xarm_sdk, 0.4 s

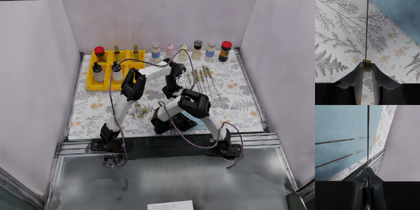R 135 -155 46, 54 -72 -43, 27 -34 90, 1. L 303 -16 60, -18 -17 -97, -70 71 1, 13. Camera -593 17 1155, 61 3 -79, 4 -100 0
right.set_servo_cartesian([135.2, -155.3, 46.0, 115.7, 0.5, 37.1])
right.set_gripper_position(9)
left.set_servo_cartesian([303.4, -15.6, 59.9, 179.7, -14.1, -135.1])
left.set_gripper_position(124)

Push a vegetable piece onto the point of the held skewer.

right.set_servo_cartesian([135.1, -155.6, 46.1, 115.7, 0.6, 37.1])
right.set_gripper_position(0)
left.set_servo_cartesian([283.2, -36.0, 60.8, 180.0, -14.4, -139.3])
left.set_gripper_position(99)
